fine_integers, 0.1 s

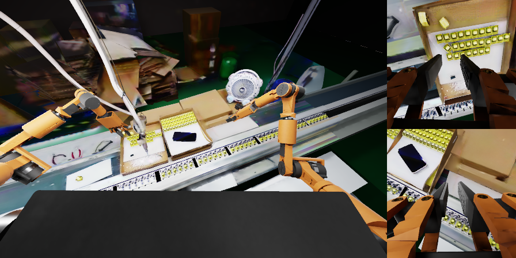R 584 -219 339, 32 38 -87, 76 -65 0, 18. L 532 423 248, 9 -12 -99, 13 -98 13, 34. Base. Camera 55 -2 921, 61 0 -79, 0 -100 1
58429,-21930,33891,-25763,-11877,-6899,1765,53243,42331,24828,30090,2119,1173,3373,0,0,0

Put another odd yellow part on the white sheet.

58430,-21926,33909,-25765,-11880,-6904,1864,55008,42825,23436,29932,4323,1008,3526,0,0,0
